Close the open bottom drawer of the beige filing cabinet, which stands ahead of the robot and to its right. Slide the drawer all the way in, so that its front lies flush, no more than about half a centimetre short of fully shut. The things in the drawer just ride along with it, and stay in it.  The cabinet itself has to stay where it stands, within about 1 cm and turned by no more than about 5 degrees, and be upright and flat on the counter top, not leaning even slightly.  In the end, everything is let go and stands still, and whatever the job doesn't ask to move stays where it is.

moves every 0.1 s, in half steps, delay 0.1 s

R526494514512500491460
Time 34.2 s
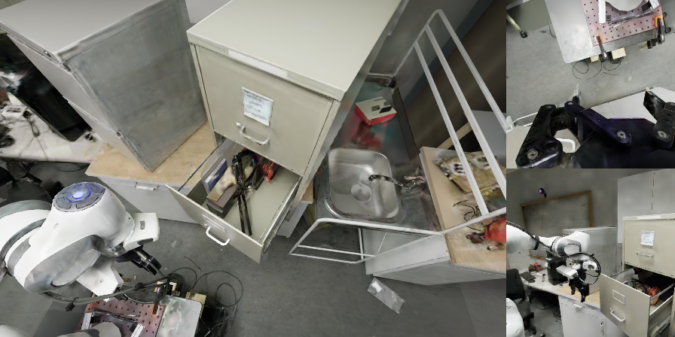C559 R423672274493598483411502546088e358592190

R552488531525502482460
R574482542533502474460
R586480542538502471460
R566484526531500476460
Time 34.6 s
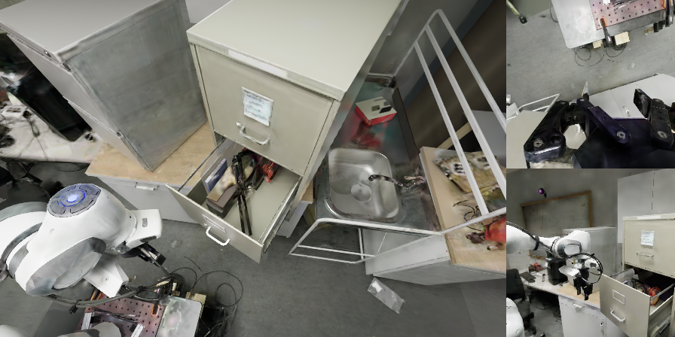C559 R429671280501600494412504548061e358592189

R564484526531500474460
R569484531534498471460
R557486526529498475462
R558488528531498474471
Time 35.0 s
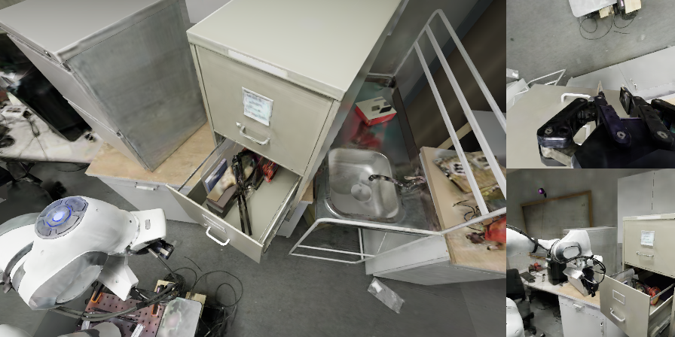C559 R440668287513599510414506550024e357593187

R564486536532498472480
R554488528528498477490
R555490532528498477500
R561488541529498475500
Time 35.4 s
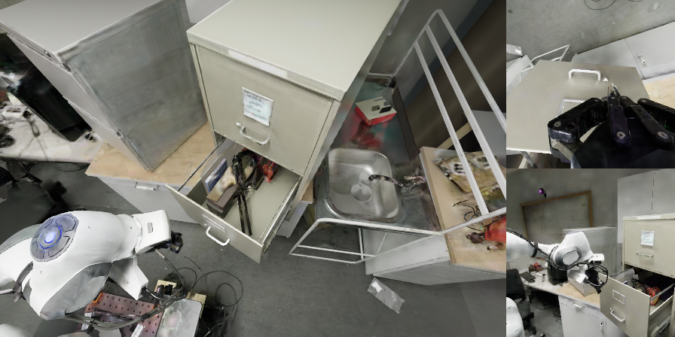C559 R448667293524594525415508552000e357593186

R553492535524498478500
R553496541518498481500
R555498549516500482500
R550500548511500487500
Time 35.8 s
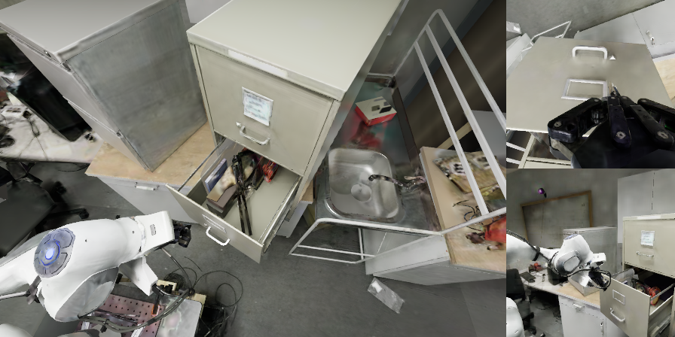C559 R455665300533587537416510553000e358593187

R542504539506500490500
R534502529
R529496526
R526492525
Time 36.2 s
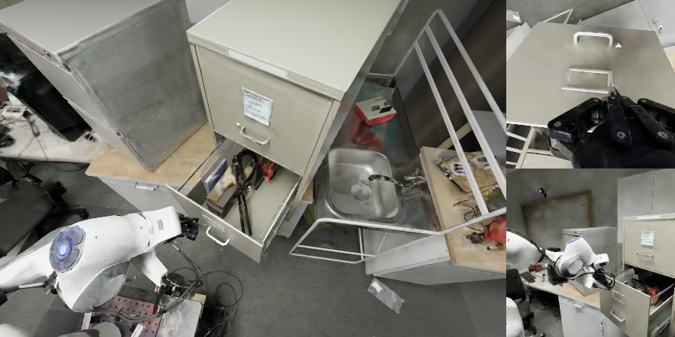C559 R460666304536584540416511553000e361591192

R522490526
R522492526
R522492526
R522494526
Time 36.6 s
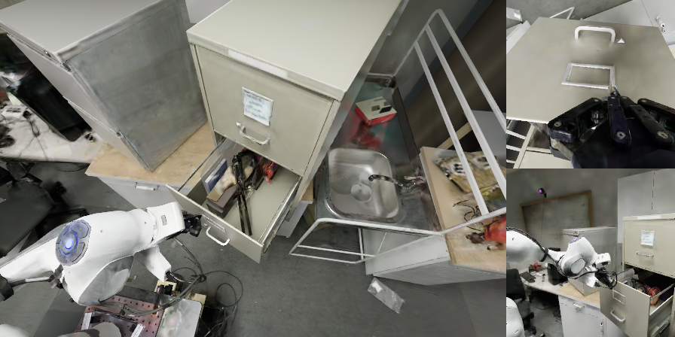C559 R461666307537584539416512553000e362590194

R520494526
R521494528
R521494530
R528492543
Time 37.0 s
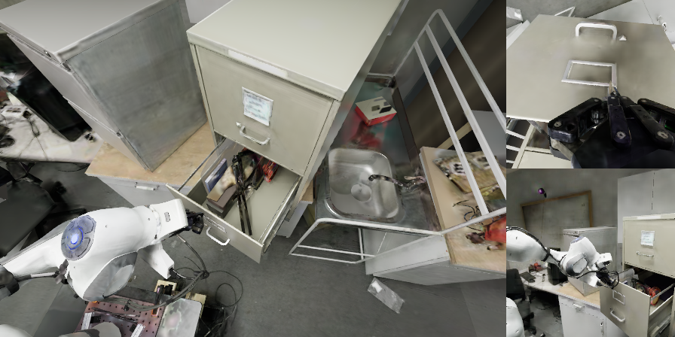C559 R463666308537584539416512553000e364589196

R538490557505500497500
R551490576509500496500
R561490595511498493500
R571490611514498491500
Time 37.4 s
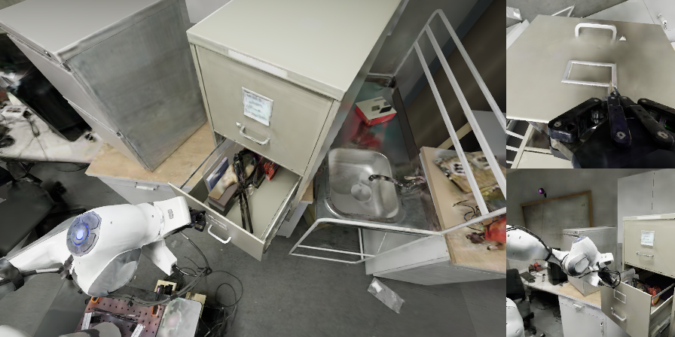C559 R464666311537584540416512553000e366588199

R578490623514496489500
R572488613512496489500
R574488614511496487500
R574488616511496487500
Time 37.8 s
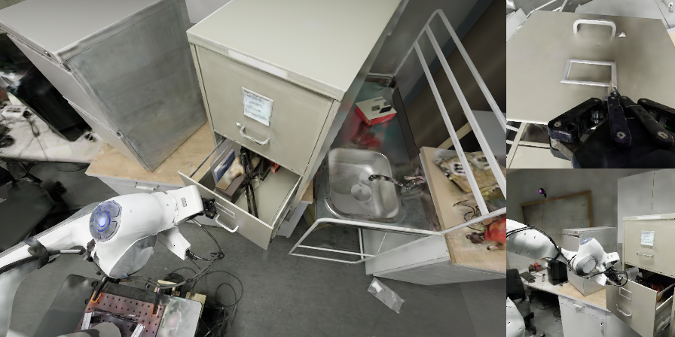C559 R471666321538581544416510554000e372587208

R566488606509498488500
R569488609509498488500
R572486613511496485500
R565486604511496487500
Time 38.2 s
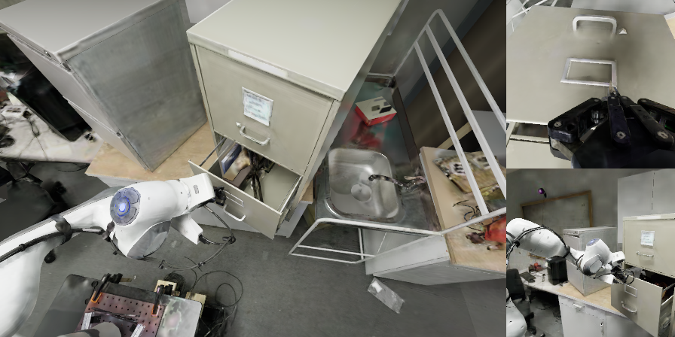C559 R478666332540579548416510554000e377587219

R569486609511496485500
R572486615510498483500
R566486606508498484500
R569486609508498484500
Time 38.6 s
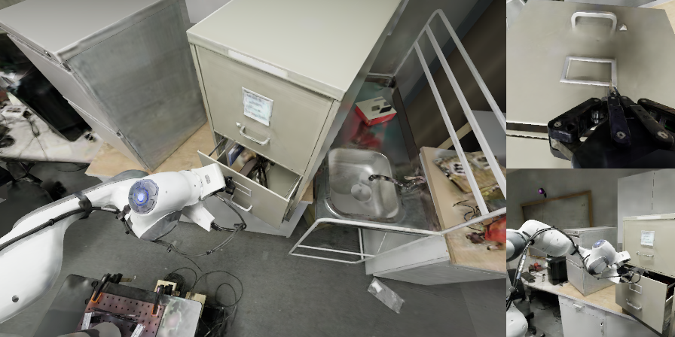C559 R484667342541575552416509553000e380588230

R570484613510498483500
R567484610509498486500
R566484606505498486500
R557484594504498489500
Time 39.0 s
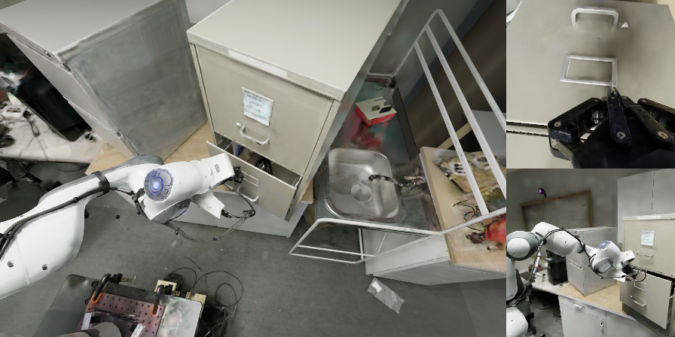C559 R491667352543572554416510553000e383592241

R548484581504498491500
R540484567503498493500
R532484556503498495500
R528486549
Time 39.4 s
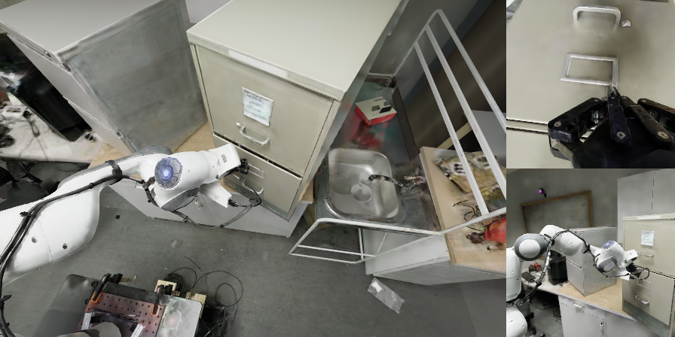C559 R495667359545571554417512554000e386595249

R525486545
R525486545
R525486545
R525486545
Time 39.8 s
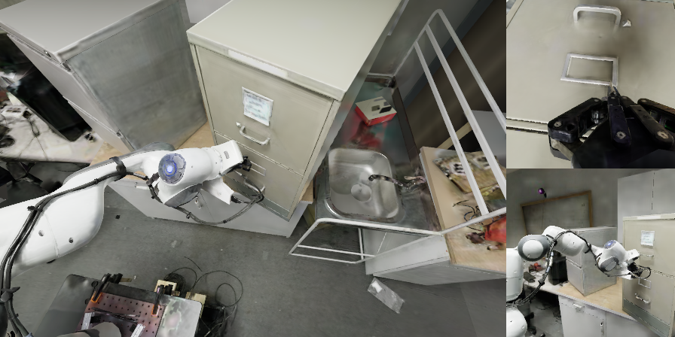C559 R497667361545571554417512554000e387596251

R525486547
R522484540503498495500
R518484535505498495500
R515484529505498495500
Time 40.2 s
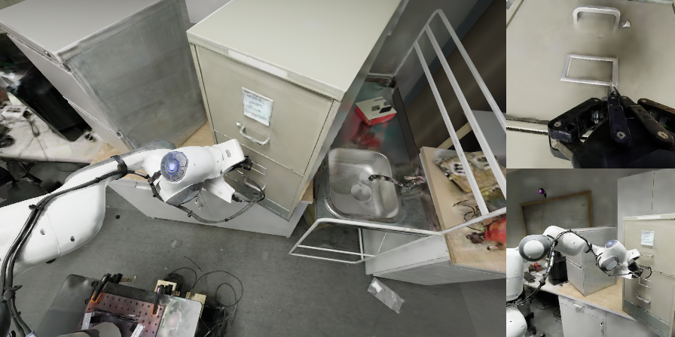C559 R497667362544572554416512553000e387597252

R512484524505498495500
R509484522505498495500
R509484522505498495500
R509484522505498495500
R509484522505498495500
R509484522505498495500
R509484522505498495500
R509484522505498495500
R509484522505498495500
R509484522505498495500
R509484522505498495500
R509484522505498495500
R509484522505498495500
R509484522505498495500
R509484522505498495500
R492484494505498495540
R473484463505498495540
R452486435503498495540
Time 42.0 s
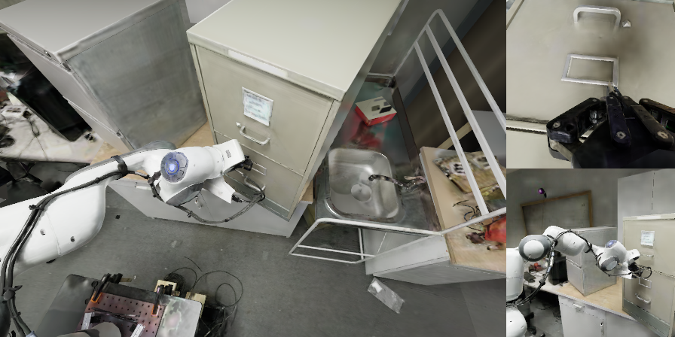C559 R498666361545571554417512554008e387596251

R432490411501496498540
R428490410501496498540
R433490417502496500540
R448492442502498501540
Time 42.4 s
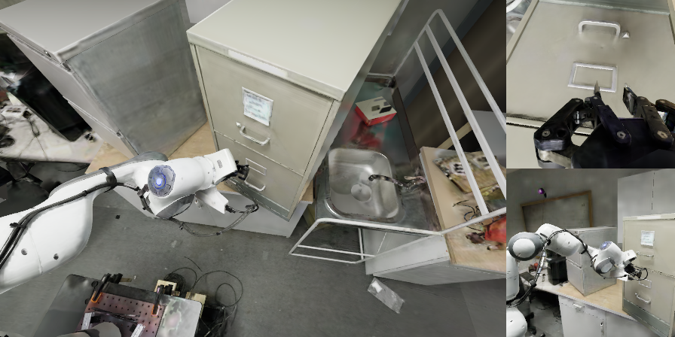C559 R492665351546570555417513554047e384592242

R463494464502498501540
R475496479502498500532
R485496489502500500524
R488496493500500498515
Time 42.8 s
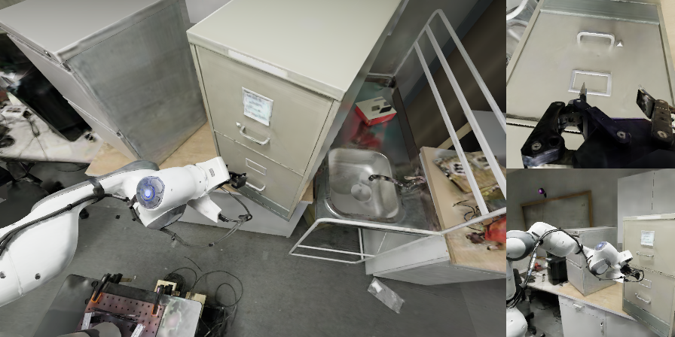C559 R488665348545570555416512553077e382590237

R490496492500500498506
R492494494
R494496493
R497496495
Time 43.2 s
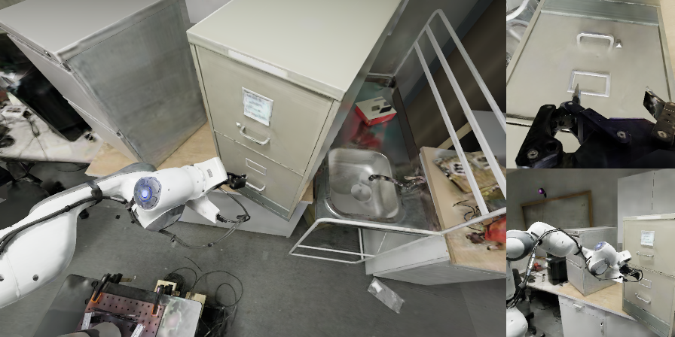C559 R487665347546570555416513553087e381590236

hold
hold
hold
hold
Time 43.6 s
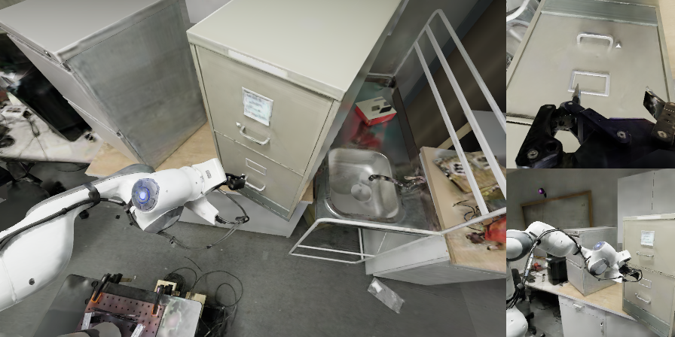C559 R487665346546570555416513553087e381589234

hold
hold
hold
hold
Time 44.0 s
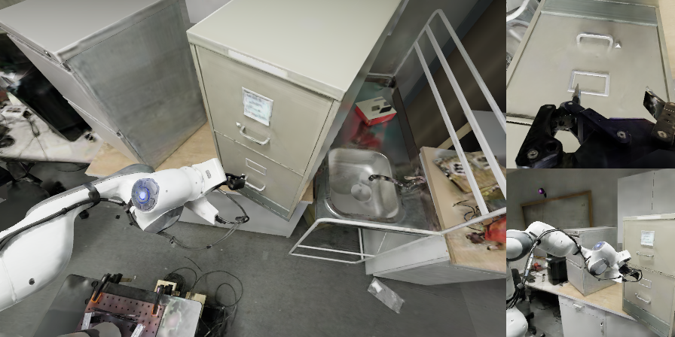C559 R487665346546570555416513553087e381589234

hold
hold
hold
hold
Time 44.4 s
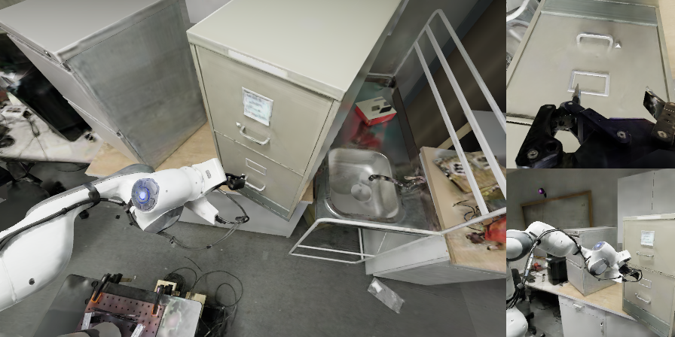C559 R487665346546570555416513553087e381589234

hold
hold
hold
hold
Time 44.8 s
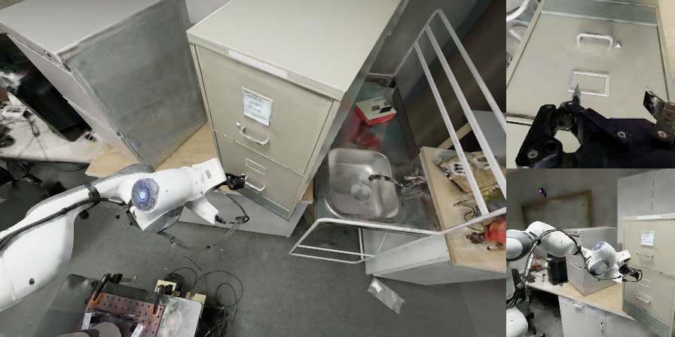C559 R487665346546570555416513553087e381589234

done
